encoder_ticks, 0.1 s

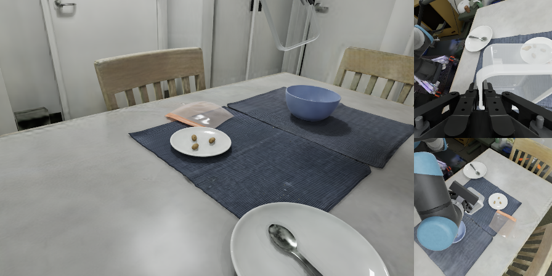R joints -209 -42 32 -34 -77 -129, 615 -117 319, -51 54 -67, 86 23 -46, 5. Camera 240 514 319, 65 -61 -46, -66 -75 5
-324,1566,2415,1665,1176,581,5

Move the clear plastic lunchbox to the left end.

-293,1575,2421,1631,1146,615,0
